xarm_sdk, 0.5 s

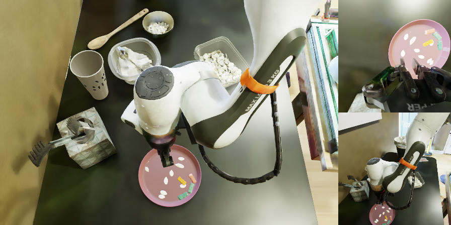R 575 301 79, -3 5 -100, -33 94 5, 25. Camera 537 537 817, 4 -45 -89, -100 -8 0
arm.set_servo_cartesian([574.8, 300.9, 78.7, 176.9, -0.7, -160.4])
arm.set_gripper_position(236)

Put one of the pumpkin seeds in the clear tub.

arm.set_servo_cartesian([574.8, 301.5, 34.2, 176.9, -0.7, -160.8])
arm.set_gripper_position(237)
